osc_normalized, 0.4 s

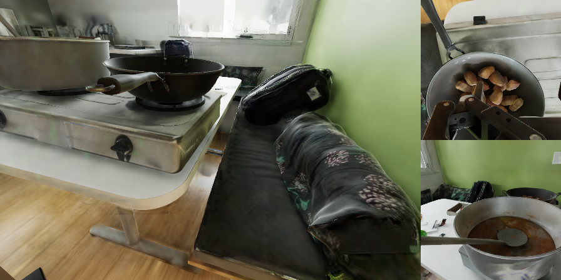R 447 -38 422, 1 -3 -100, -24 97 -3, 88. Camera 259 -478 287, 71 50 -50, 60 -80 5

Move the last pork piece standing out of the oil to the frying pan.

[0.008, 0.002, -0.003, 0.004, -0.007, 0.004, -1.00]
